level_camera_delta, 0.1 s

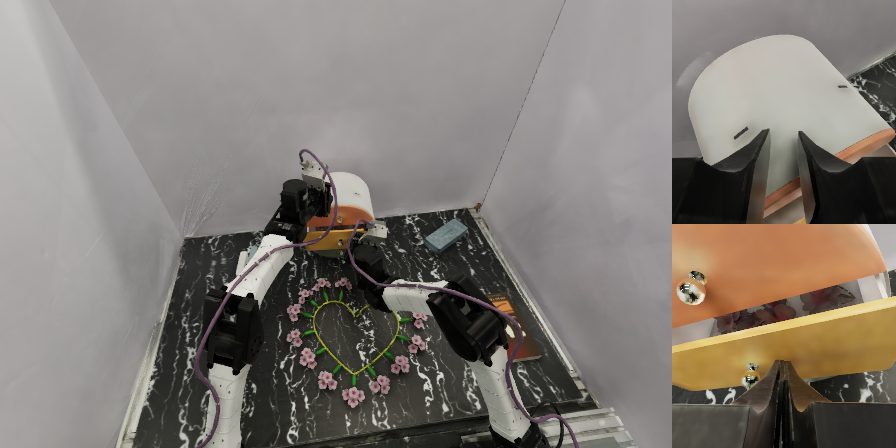R 28 746 649, -11 8 99, 93 36 8, 0. L -42 619 714, 42 15 90, 91 -2 -42, 21. Camera 892, -2 72 70, 100 3 0

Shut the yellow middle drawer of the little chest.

R499509519496498496500 L498530493492500503499
